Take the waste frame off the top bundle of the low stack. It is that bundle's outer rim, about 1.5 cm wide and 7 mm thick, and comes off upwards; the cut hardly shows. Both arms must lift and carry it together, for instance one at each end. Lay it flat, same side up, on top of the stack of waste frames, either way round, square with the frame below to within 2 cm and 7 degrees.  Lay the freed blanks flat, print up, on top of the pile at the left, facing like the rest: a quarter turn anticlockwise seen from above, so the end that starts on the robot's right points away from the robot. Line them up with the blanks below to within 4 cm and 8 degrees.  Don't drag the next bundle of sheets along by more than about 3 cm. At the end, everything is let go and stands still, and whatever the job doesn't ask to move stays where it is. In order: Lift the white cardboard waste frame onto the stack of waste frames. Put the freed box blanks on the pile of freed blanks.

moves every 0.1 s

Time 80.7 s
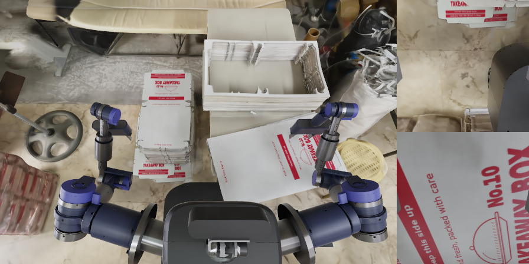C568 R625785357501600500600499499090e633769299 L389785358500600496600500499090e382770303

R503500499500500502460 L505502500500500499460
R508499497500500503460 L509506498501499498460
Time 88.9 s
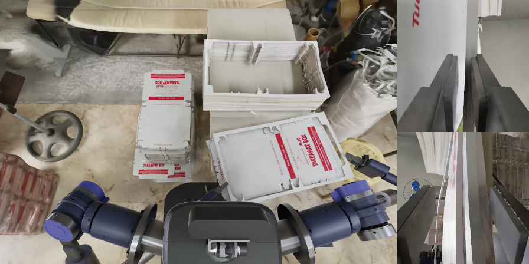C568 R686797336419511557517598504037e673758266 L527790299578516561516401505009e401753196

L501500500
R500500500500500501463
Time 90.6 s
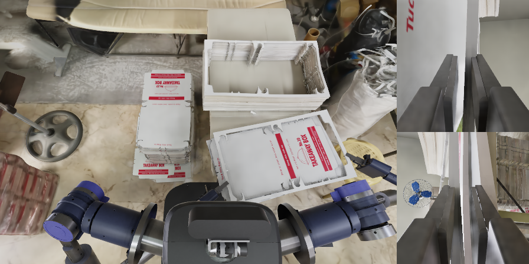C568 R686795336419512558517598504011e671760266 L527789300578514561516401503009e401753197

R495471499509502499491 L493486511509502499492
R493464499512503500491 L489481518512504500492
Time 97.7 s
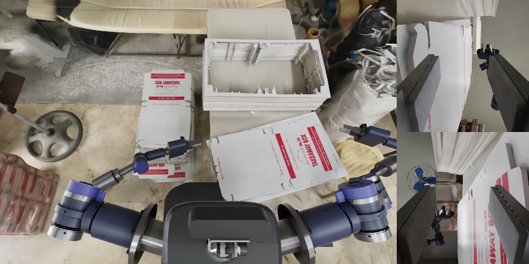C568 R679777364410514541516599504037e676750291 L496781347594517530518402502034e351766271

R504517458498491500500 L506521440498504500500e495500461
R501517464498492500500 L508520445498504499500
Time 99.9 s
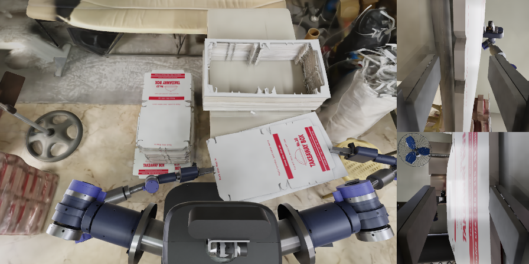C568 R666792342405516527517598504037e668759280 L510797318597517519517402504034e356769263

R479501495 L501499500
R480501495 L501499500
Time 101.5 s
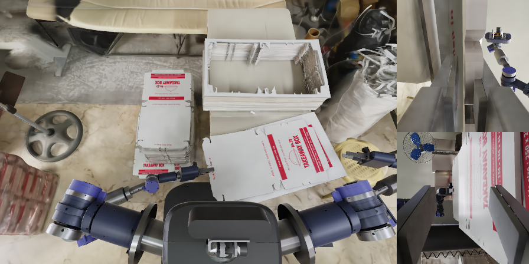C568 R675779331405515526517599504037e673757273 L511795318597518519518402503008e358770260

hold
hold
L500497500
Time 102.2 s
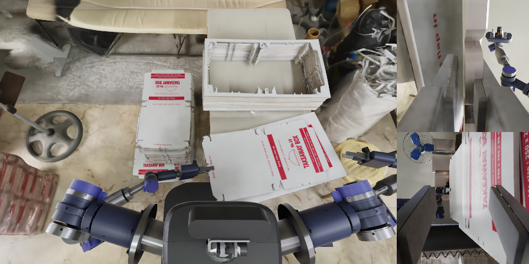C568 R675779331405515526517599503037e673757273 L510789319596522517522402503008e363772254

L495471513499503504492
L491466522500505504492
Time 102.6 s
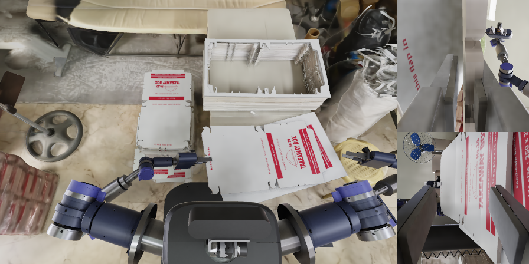C568 R675779331405515526517599503037e673757273 L506776328596528509528404503008e363772268

L482456539501509503492
L479452536500508503492e496488560
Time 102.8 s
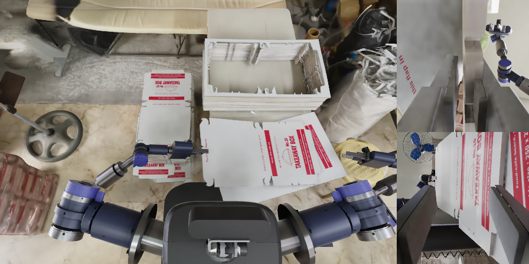C568 R675779331405515526517599503037e673757273 L502767336595531502531405502008e361770282

L477450533501507502492e499487551
L477446526501506500492
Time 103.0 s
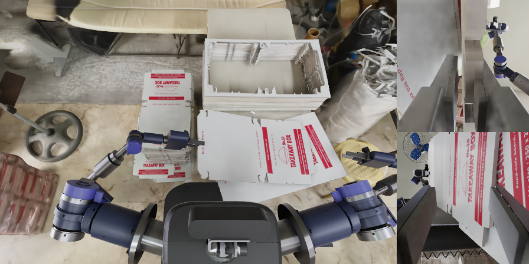C568 R675779331405515526517599503037e673757273 L497757342595532498532405500008e361767292

L476444521501505500492
L474442517501503500492
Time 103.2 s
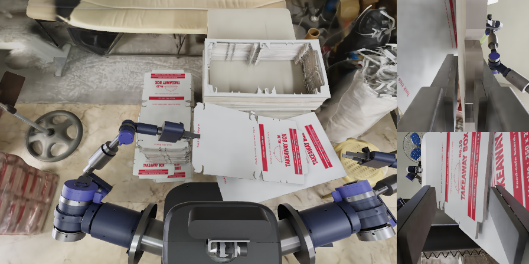C568 R675779331405515526517599503037e673757273 L492746346594533495533406500008e359762301

L474441513501503499492e497483532
L473441510e499483530
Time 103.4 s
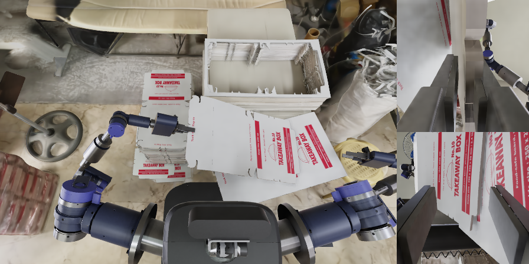C568 R675779331405515526517599503037e673757273 L486734349594533493533405499008e358758307

L472440508
L472440506501502499492
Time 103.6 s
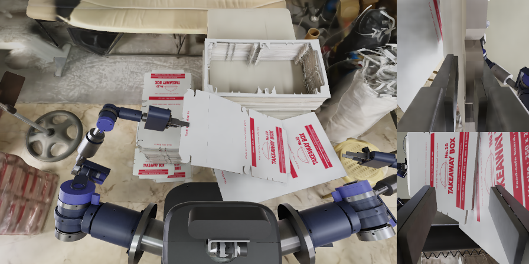C568 R675779331405515526517599503037e673757273 L480722351594532492532405499008e356754313

L472440505
L473442504
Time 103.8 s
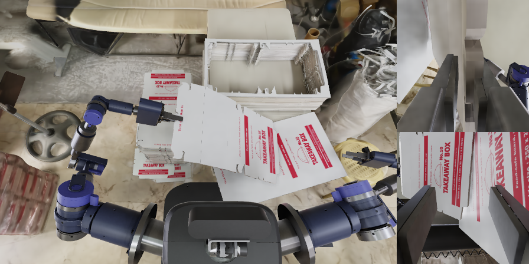C568 R675779331405515526517599503037e673757273 L474710351594532491532405500008e355748320

L474444504e499474529
L478452504e502477525
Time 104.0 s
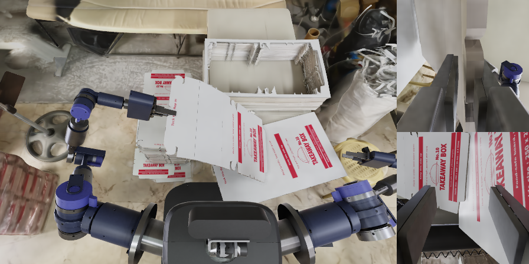C568 R675779331405515526517599503037e673757273 L469699352594533491533405500008e354743325

L482458503502501499492
L487470501
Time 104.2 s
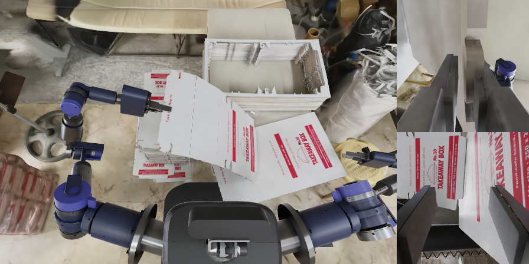C568 R675779331405515526517599503037e673757273 L465692353594533491533405499008e354739329

L491478501
L496489501
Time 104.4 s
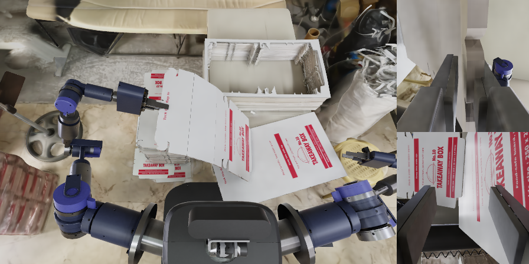C568 R675779331405515526517599503037e673757273 L464689353594533491533406499008e353736330

L499495500
L501498500
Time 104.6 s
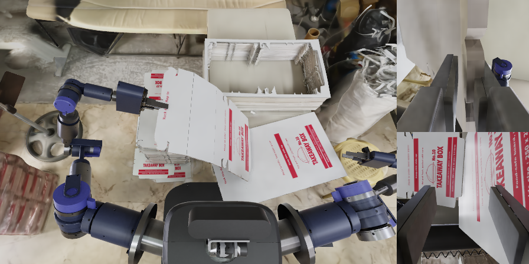C568 R675779331405515526517599503037e673757273 L464689353594533491533405499008e353736330

L501498500
L500497500
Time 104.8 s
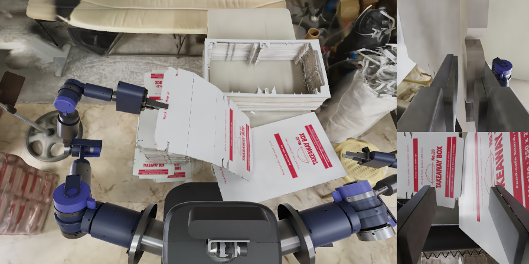C568 R675779331405515526517599503037e673757273 L464689353594533491533405499008e353736330

L500497500
hold
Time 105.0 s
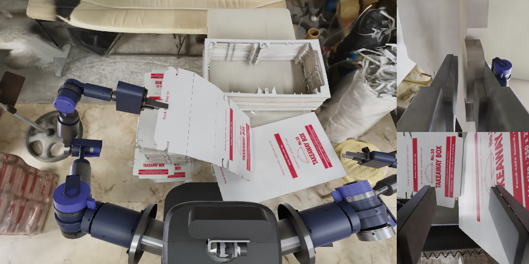C568 R675779331405515526517599503037e673757273 L464688353594532491532405499008e353736330

hold
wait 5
L496500500
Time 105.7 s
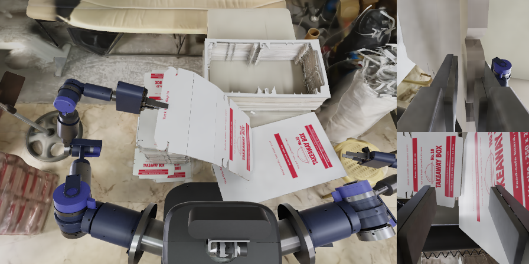C568 R675779331405515526517599503037e673757273 L463688353594532491532405498009e353736330

L491500501
L481500501
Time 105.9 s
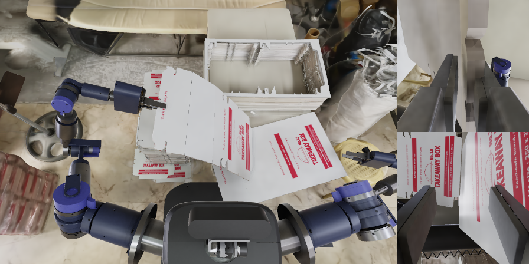C568 R675779331405515526517599503037e673757273 L461688353594532491532405498009e352736329

L473500501
L460500501
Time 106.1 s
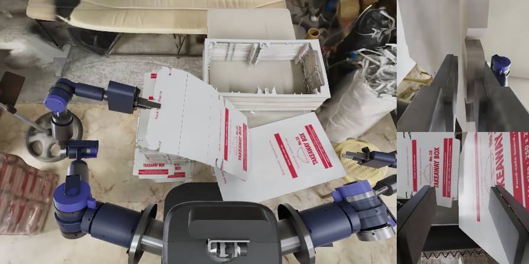C568 R675779331405515526517599503037e673757273 L457687353594531490531405499009e350736328

L451500502500501500492
L443499502
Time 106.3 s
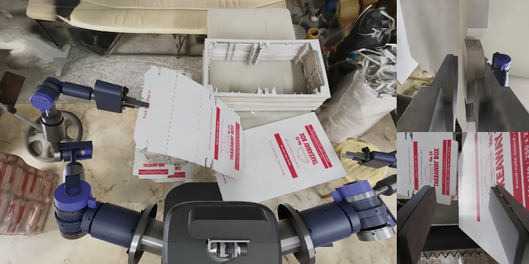C568 R675779331405515526517599503037e673757273 L443687354594532490532405498009e343736323

L438499502
L435499502
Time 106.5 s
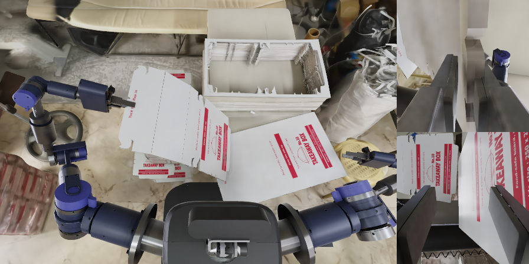C568 R675779331405515526517599503037e673757273 L430687354594531490531405498009e338735319

L435500503e483496487
L436500504e486495489
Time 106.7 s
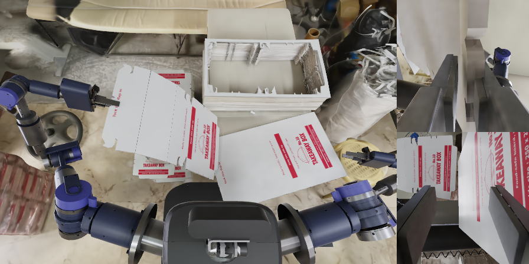C568 R675779331405515526517599503037e673757273 L419687355594532490532405498009e335734317

L437500506500499500492
L441502513500495500492
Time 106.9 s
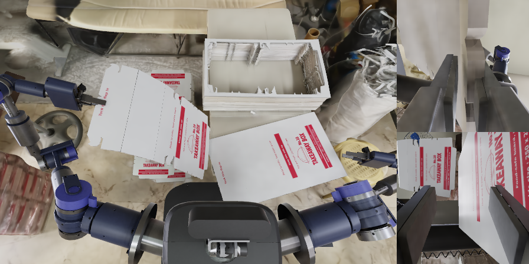C568 R675779331405515526517599503037e673757273 L403687358595531491531405499009e331732314

L444503519500492500492
L450507530500488500492
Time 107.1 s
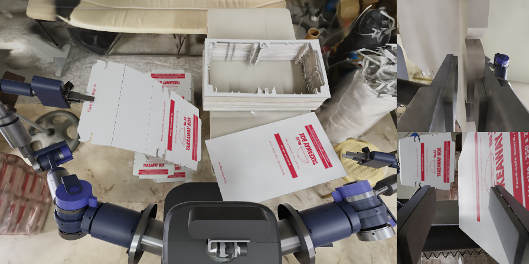C568 R675779331405515526517599503037e673757273 L392688363595531498531405501009e328731311

L455510538500484501492
L460512545501481501492
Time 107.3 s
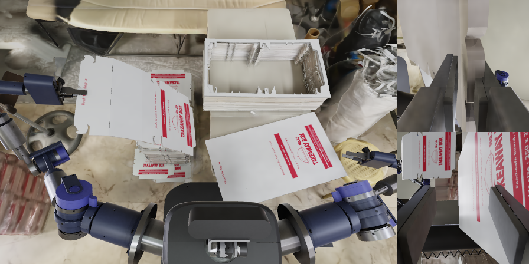C568 R675779331405515526517599503037e673757273 L383691372594532511532405504009e326730309

L464513549499479500492e500505495
L469517552500478500492e504511496
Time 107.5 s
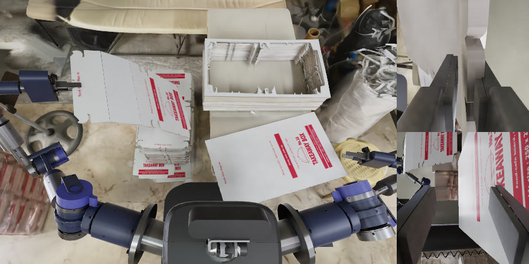C568 R675779331405515526517599503037e673757273 L375693383591532526531405510009e325731308

L473518552500478500492
L483524549499479500492
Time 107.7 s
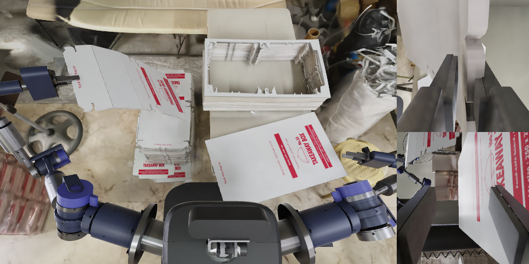C568 R675779331405515526517599503037e673757273 L370698395585533541529405515009e326734306

L492528546500480500492
L505535543500482500492
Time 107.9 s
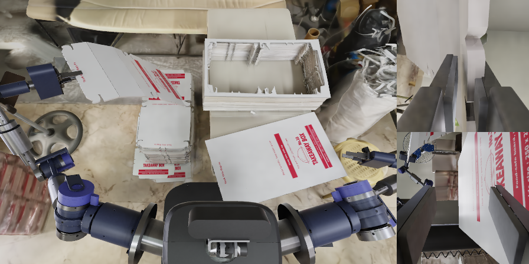C568 R675779331405515526517599503037e673757273 L369704405578532553527405518009e329739304

L515540540500483500492
L524544537499484500492e535539494
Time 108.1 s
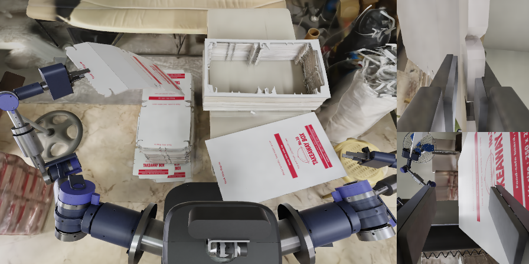C568 R675779331405515526517599503037e673757273 L372713413571533563524405522009e335746302

L528546536499485500492e540538495
L531546536500485500491
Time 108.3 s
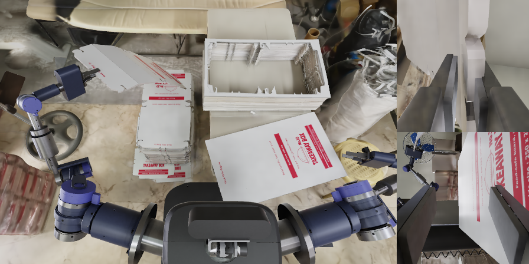C568 R675779331405515526517599503037e673757273 L377720419565533568522406524009e341752302

L532547535500485500491
L532546533500485500491
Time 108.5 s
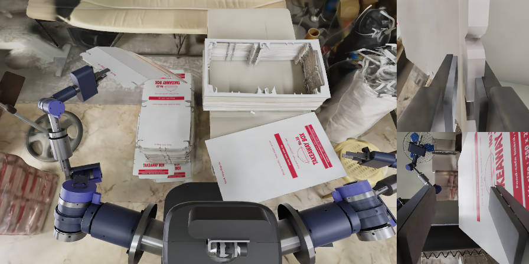C568 R675779331405515526517599503037e673757273 L385732429554533577518406527009e352761300

L532545531500486500491
L532543524500487500491
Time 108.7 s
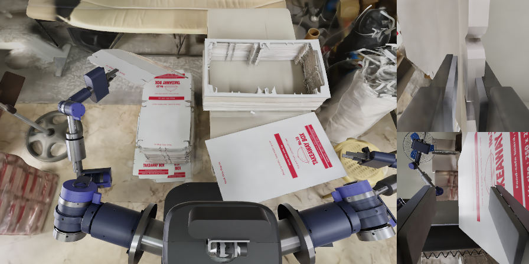C568 R675779331405515526517599503037e673757273 L391742435546533583515405529009e362766298

L532542518500487500491e559525490
L530540507500489501491e559523483
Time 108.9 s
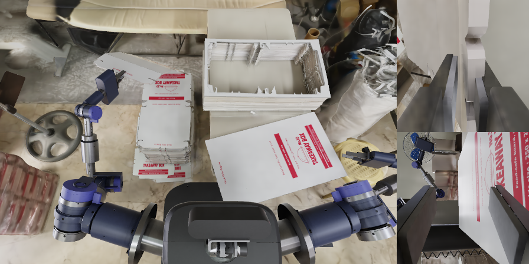C568 R675779331405515526517599503037e673757273 L397750438538533587513406530009e374771295

L528537499500490501491
L522536488500492499491
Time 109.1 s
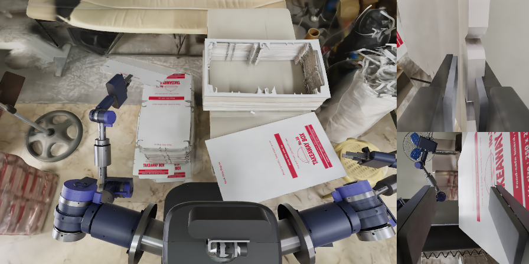C568 R675779331405515526517599503037e673757273 L403758436532533589510405531009e385775290

L517536480501494500491
L507537473500496500491
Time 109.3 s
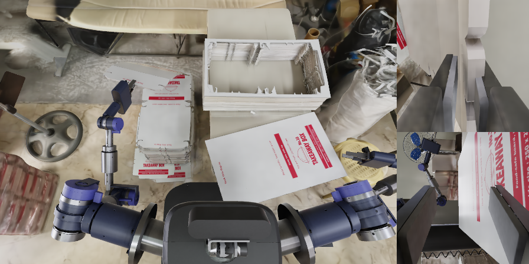C568 R675779331405515526517599503037e673757273 L405763433529532590509405530009e390778284

L502538467499498500491
L496539464
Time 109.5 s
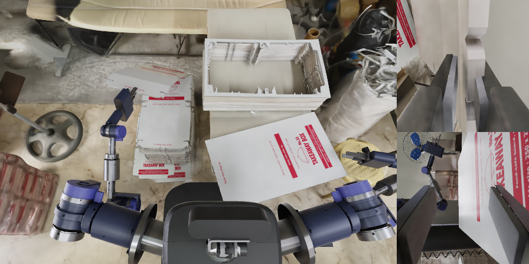C568 R675779331405515526517599503037e673757273 L405773425527532591509405531009e392780271

L493541462
L493543462500499500491
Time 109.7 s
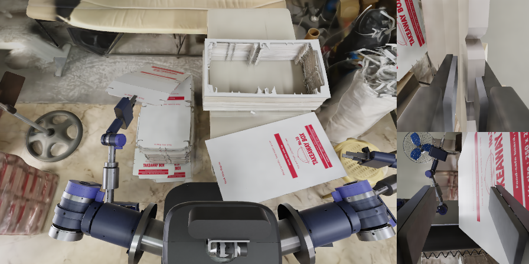C568 R675779331405515526517599503037e673757273 L404781417527532591508405531009e391780261

L494544463
L498545465499499500491
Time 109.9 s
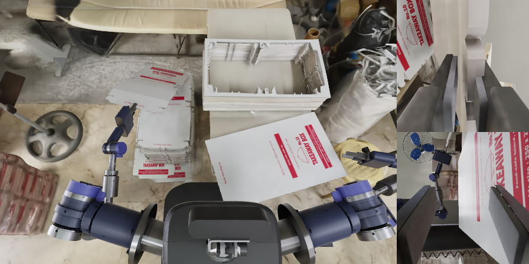C568 R675779331405515526517599503037e673757273 L402790410526531591508405530009e390779251

L502547466499498500491
L508547468499497501491
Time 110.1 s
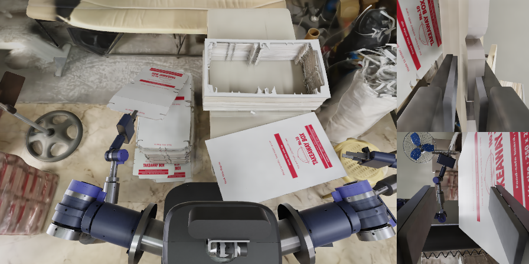C568 R675779331405515526517599503037e673757273 L402800403524532592508405531009e391778243

L513547470499496500491
L520545473500495500491
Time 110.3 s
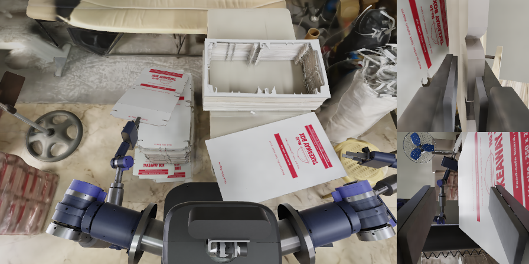C568 R675779331405515526517599503037e673757273 L405809397521532593507405531009e396777236

L524545475500495500491
L528545478499494499491e532493484
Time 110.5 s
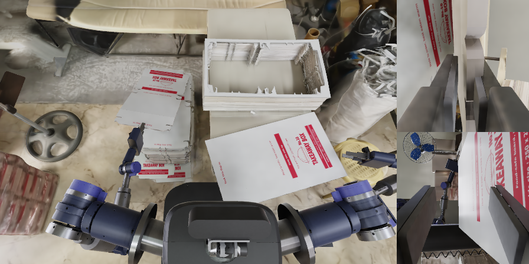C568 R675779331405515526517599503037e673757273 L410819392517531593506405531008e403775232

L530544479499494499492
L531542482500495500492
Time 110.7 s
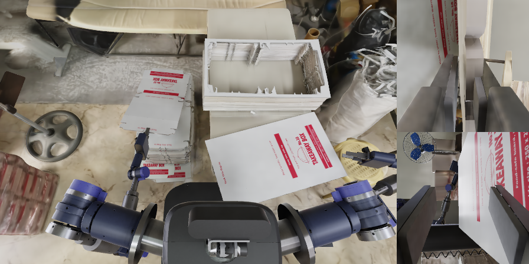C568 R675779331405515526517599503037e673757273 L416828388512531594505405531008e409774230

L530543485500495500492
L527543488500495500492
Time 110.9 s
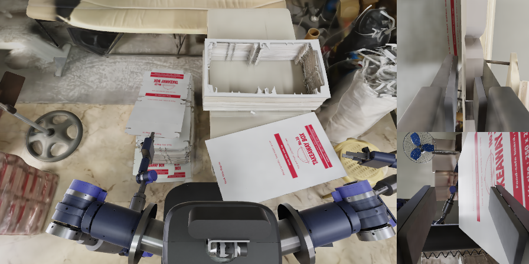C568 R675779331405515526517599503037e673757273 L421837385509531595504405531008e415773231

L525542490499495499492
L522540493500496499492
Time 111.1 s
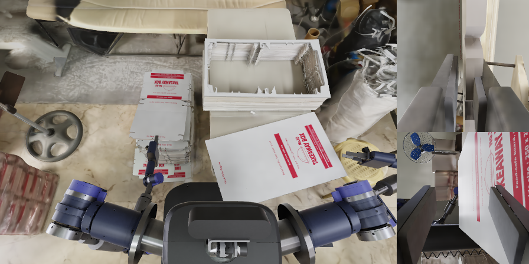C568 R675779331405515526517599503037e673757273 L426845383505531595503405531008e419774233

L519539494500497499492e496506518
L514534496e489508520
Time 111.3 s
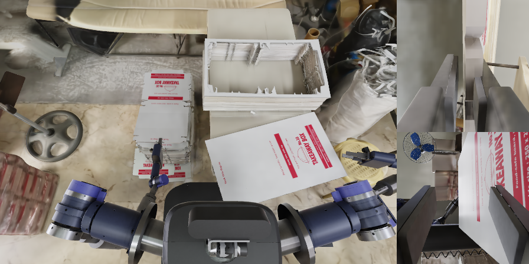C568 R675779331405515526517599503037e673757273 L430853381503531595502405531008e419775237

L512531497501499499492
L509525498
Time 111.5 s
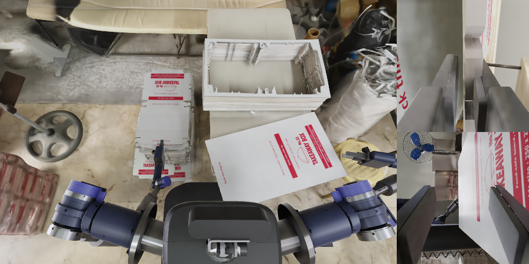C568 R675779331405515526517599503037e673757273 L431859381502530595502405530008e417776241

L506520499501499499492
L504515499501500499492
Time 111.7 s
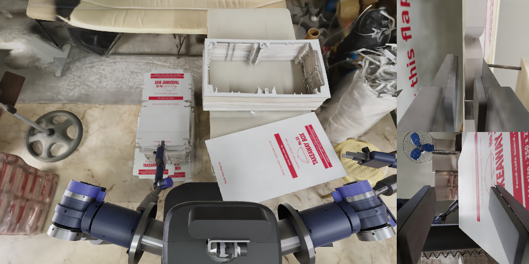C568 R675779331405515526517599503037e673757273 L432861381501528596501404528008e416777244

L503511500e487504513
L503508500e487503510
